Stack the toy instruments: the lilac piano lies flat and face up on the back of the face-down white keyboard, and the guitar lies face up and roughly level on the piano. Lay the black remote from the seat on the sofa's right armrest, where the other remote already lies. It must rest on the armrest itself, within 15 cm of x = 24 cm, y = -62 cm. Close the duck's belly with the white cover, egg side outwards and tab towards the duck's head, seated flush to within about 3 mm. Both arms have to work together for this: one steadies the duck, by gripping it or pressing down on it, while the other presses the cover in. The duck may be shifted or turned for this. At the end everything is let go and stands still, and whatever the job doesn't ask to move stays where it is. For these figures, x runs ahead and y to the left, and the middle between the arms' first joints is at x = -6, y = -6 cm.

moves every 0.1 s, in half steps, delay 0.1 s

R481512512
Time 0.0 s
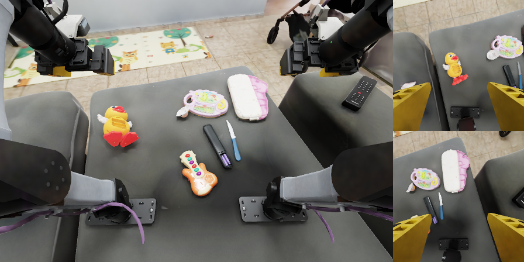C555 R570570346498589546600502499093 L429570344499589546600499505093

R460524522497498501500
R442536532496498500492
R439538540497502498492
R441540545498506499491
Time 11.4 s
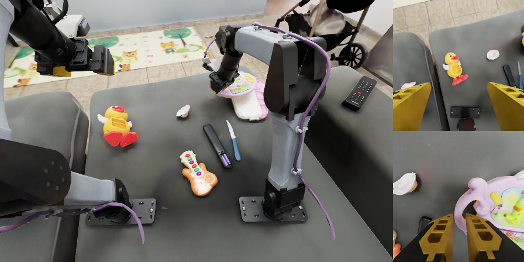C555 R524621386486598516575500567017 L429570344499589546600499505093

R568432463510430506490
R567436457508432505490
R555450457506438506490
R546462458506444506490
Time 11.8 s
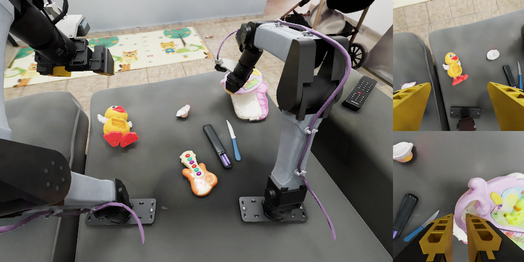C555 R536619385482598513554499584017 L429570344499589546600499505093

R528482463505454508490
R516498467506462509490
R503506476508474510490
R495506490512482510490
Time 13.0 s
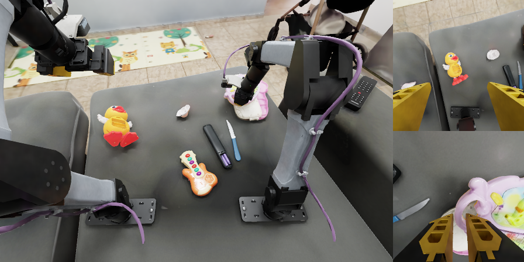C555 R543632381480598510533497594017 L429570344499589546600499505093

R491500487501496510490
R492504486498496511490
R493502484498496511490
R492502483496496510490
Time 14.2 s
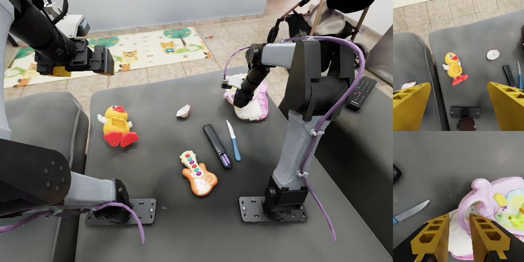C555 R542633381477597511532496595029 L429570344499589546600499505093

R498500492
R498500492
R498500492
R498500492
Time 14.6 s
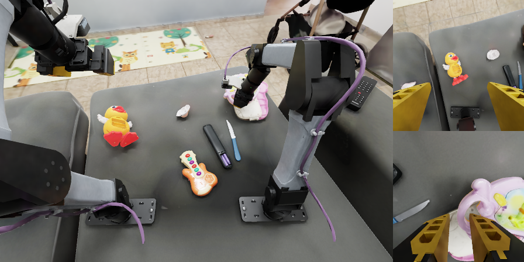C555 R542633381476596511532497595029 L429570344499589546600499505093

R498500492
R498500492
R498500492
R498500492
R498500492
R498500492
R498500492
R498500492
R498500492
R501488491
R504478490
R507464488
R511452490
R517428496
R521404508508502498500
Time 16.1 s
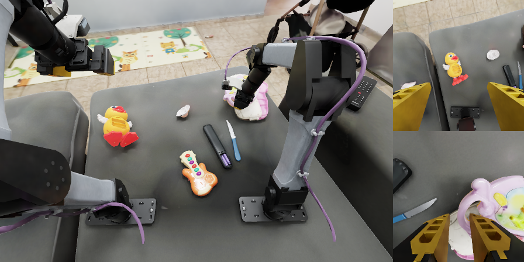C555 R542632376475597505531503595029 L429570344499589546600499505093

R516384520515504498500
R507374526521504497500
R489392510519510493500
R474412493516516489500
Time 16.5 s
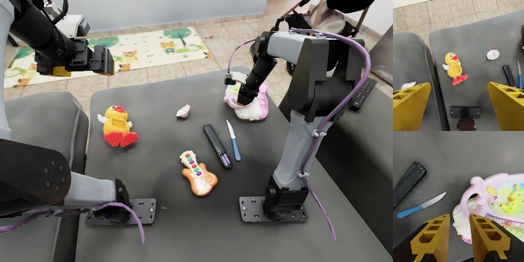C555 R543623374475597501532508594029 L429570344499589546600499505093

R461436475511524486508
R452454467509528482508
R455468462507532481508
R459472467508536479500
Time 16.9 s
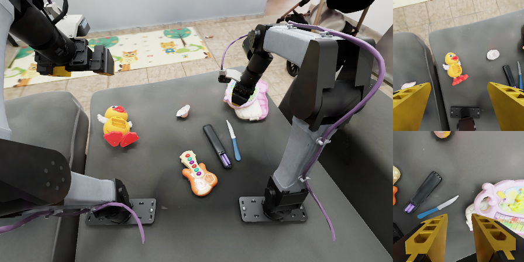C555 R535617365478597498538511592038 L429570344499589546600499505093

R462472471509538478506
R459470474511540479500
R458470473513540480506
R459472472513540480500
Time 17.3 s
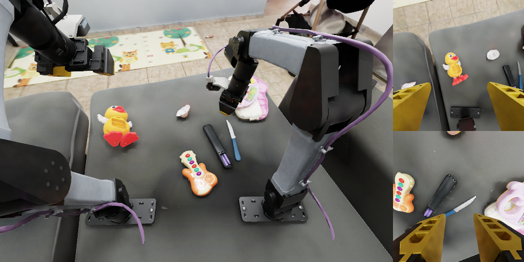C555 R527618355485599493550514585045 L429570344499589546600499505093

R458470473513540480506
R458472473513540480500
R456474472513540482506
R455474470513540482500
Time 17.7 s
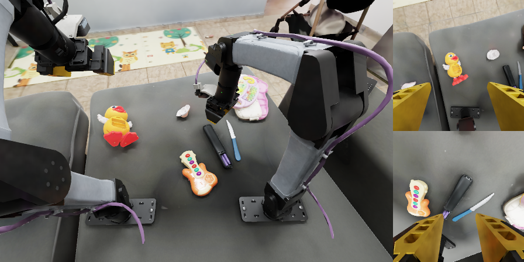C555 R518618344493599488562514577053 L429570344499589546600499505093

R454474468513540482506
R453472470514540485500
R450474471514540485506
R449476472514540485500
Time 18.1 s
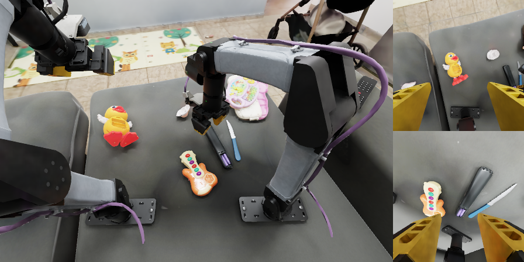C555 R510618333500599483573511567060 L429570344499589546600499505093

R443476474514540485506
R439478476513540487500
R437486479512538489506
R439494480509536489500
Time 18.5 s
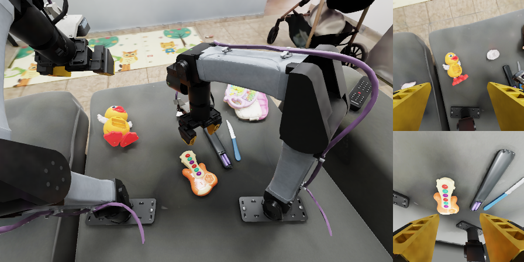C555 R503616323506598480583506556067 L429570344499589546600499505093

R453494496511530493500
R460506508513524499500
R465516514513518501500
R466524516515514502500
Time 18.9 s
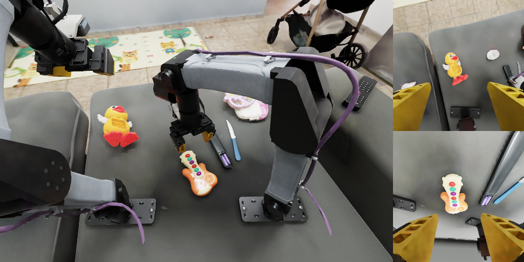C555 R499618317511597477589501545070 L429570344499589546600499505093

R468530517514508504500
R468532525517506506500
R466528531518504509500
R464526534520504510500
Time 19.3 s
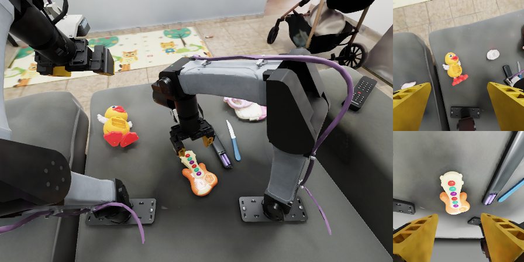C555 R499621315513596475591499542070 L429570344499589546600499505093

R464524534519502512500
R465524533519502512500
R467524534517500511500
R467518534518500509500
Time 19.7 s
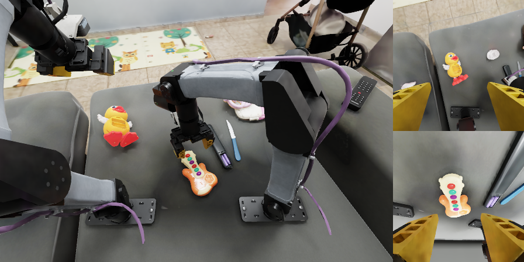C555 R499624315513596475591499541070 L429570344499589546600499505093

R466512535518500509500
R467508534518500509500
R468506532518500509500
R468504532518500509500
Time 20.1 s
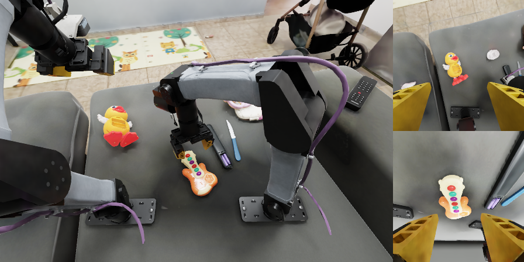C555 R499626315513596475591499541070 L429570344499589546600499505093

R468504532518500509500
R471504531518500509500
R476500527516502508500
R482496524513502506500
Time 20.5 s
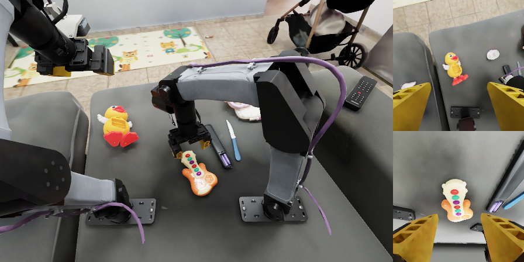C555 R496627317510597477591500541070 L429570344499589546600499505093

R491494518510500504500
R495494511
R500498504
hold
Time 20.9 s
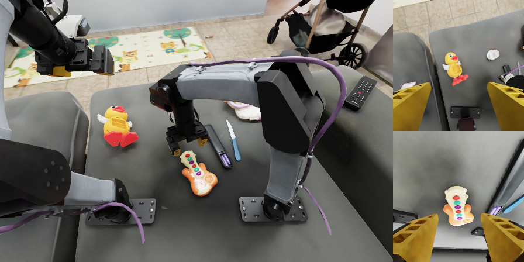C555 R494627319508598482591500541070 L429570344499589546600499505093

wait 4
R496516495
R492534490
R494554491
R502568489
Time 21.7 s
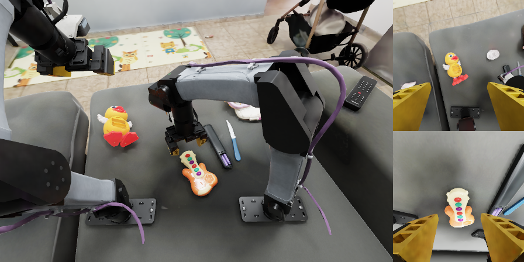C555 R493628320507598484591501542070 L429570344499589546600499505093

R508560491496500495500
R507554493
R506546494
R510546492
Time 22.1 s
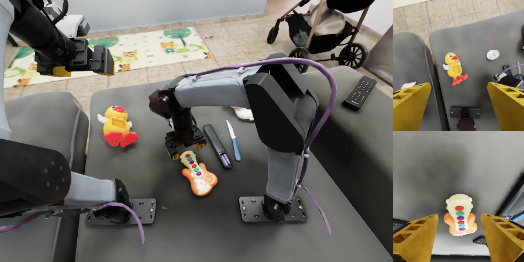C555 R492634319507598484591501542070 L429570344499589546600499505093

R511544490496500495500
R511540490496500495500
R511536490496500495500
R514536490496500495500
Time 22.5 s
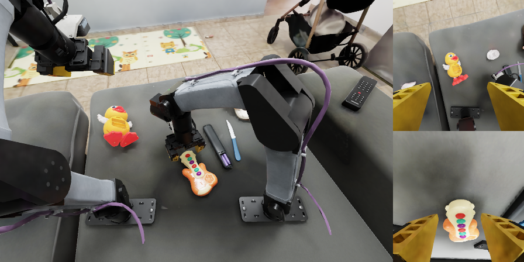C555 R492638320506599484591501542070 L429570344499589546600499505093

R515538488494500494500
R515538488494500494500
R515532488494500494500
R515526488496500495500
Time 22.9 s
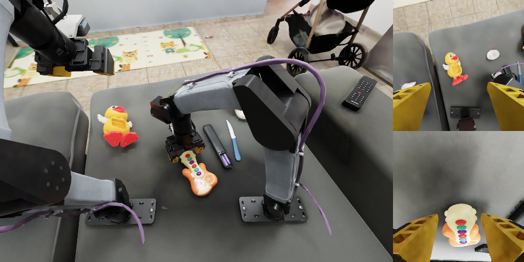C555 R492641320506599484591501542070 L429570344499589546600499505093

R516522486496500495500
R516520486494500494500
R516518486494500494491
R516518486494500494491
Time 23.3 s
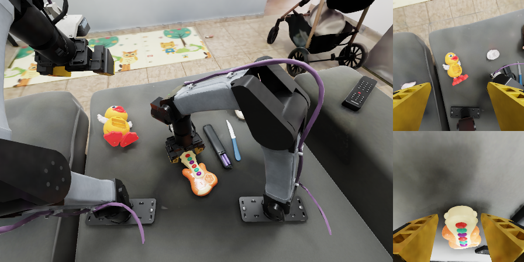C555 R492642320506599484591501542068 L429570344499589546600499505093

R515516488496500495482
R510512492495500497482
R503504495498500499482
R501502498500500500482
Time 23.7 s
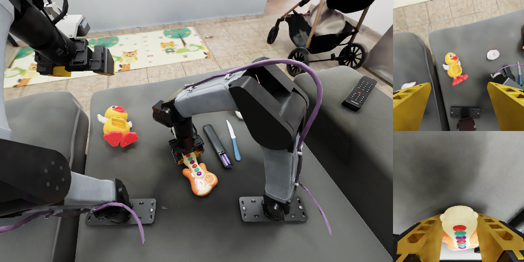C555 R494643318509598483591499542048 L429570344499589546600499505093

R501502498500500500491
R501500498500500500491
R501500498500500500491
R501502498
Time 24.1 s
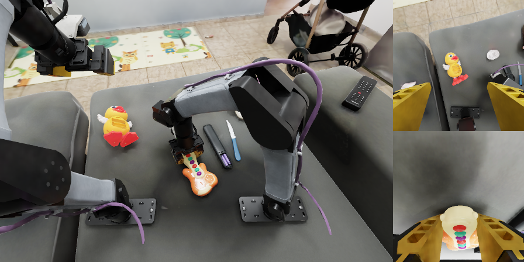C555 R494643318509598483591499542047 L429570344499589546600499505093

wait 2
R501476498
R501452498
R501424498
R500396500
R503380507501498503490 L515516510495488497500
R508374510501494503490 L530532519490476494500
R525384516500488500490 L544548528483464489500
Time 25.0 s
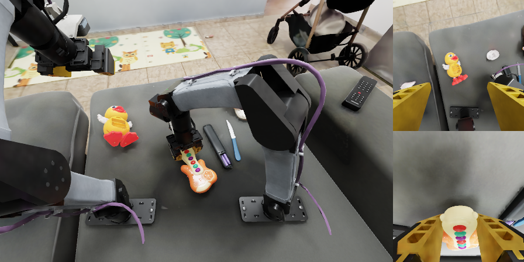C555 R492636319509598483591499542047 L431570344498589546600498507093

R536396525501480498490 L544562535479454489500
R551410539501470498490 L539566539478446491500
R559418553504464498490 L538566538478442491500
R564426564506456499490 L539562536479440492500
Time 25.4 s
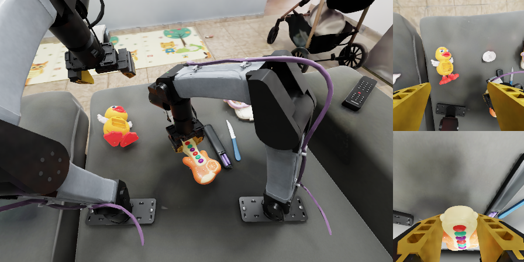C555 R494627323510598483587500550047 L440578349498594535597494523093

R565434569507448500490 L539562536479440492500
R567440573506444499490 L541558536482442491500
R568442576507442497490 L543554537484442492500
R566444575507442497490 L545548538484442492500
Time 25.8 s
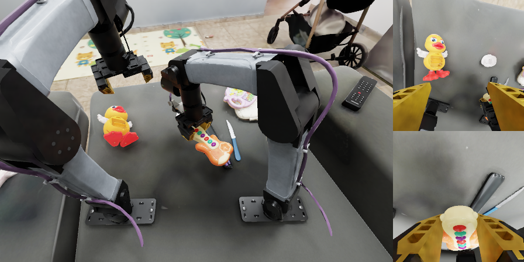C555 R502623334512598487575499566047 L448589354496598521588494547093

R566452575505440496490 L547546539484444492500
R567456573504440493490 L547548534482444491500
R566460575504440493490 L547550530479446492500
R566464575504440493490 L554552527479446489500
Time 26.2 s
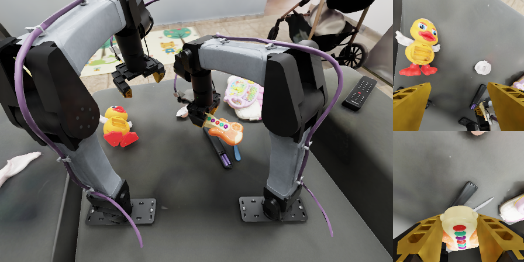C555 R509619346513599494556497583047 L455597361496599513573495568093

R566466575503440492490 L557554522477448488500
R564464578504440493490 L559556516472448487500
R563464580504440493490 L560556514471448486500
R561464579506440494490 L561556512469448485500
